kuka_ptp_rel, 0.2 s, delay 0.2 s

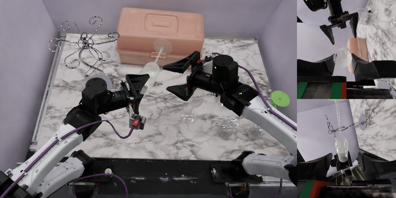R joints 35 69 57 -8 -18 88, 268 -10 307, 55 77 -33, -27 -21 -94, 90. L joints -34 48 38 3 35 87, 237 72 311, 37 -92 -10, -15 5 -99, 52. Camera -170 86 936, 49 -3 -87, 0 -100 3

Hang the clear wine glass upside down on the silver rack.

R: PTP_REL {A1 0.08, A2 0.12, A3 0.19, A4 -0.16, A5 0.11, A6 0.01}
R: GRIP(91.4)
L: GRIP(11.8)
